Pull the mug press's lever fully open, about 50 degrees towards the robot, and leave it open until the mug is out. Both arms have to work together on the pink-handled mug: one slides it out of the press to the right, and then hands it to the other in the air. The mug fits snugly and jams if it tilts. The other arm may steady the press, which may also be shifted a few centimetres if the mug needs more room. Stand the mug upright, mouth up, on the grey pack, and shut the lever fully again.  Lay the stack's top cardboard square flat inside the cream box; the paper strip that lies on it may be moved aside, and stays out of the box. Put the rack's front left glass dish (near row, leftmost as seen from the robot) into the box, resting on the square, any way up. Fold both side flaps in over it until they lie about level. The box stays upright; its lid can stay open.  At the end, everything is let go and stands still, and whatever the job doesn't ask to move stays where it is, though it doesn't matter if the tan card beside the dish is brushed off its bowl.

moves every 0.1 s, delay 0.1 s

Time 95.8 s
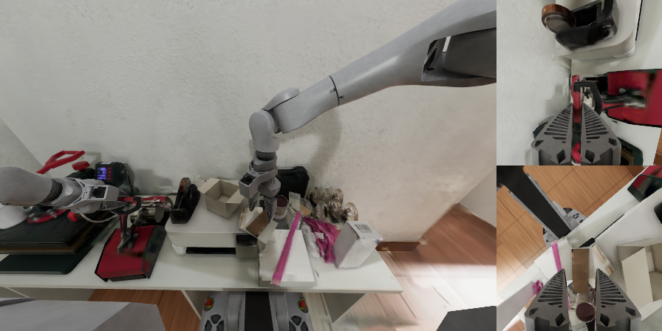C534 R512617342498600495423502564073e587501317 L375612358494577563504563423019e381533219 E500533

hold
R500503500
R501505500
R501506500
R500507499
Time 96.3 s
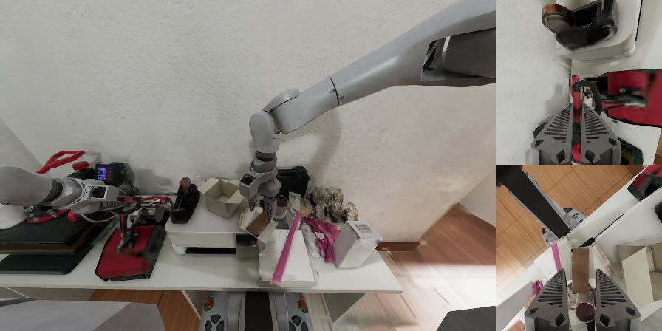C534 R512618343498600495424502564073e587501317 L375612358494577563504563423019e381533219 E500533

R500507500
R501508500500499501500
R501506500
R501506499
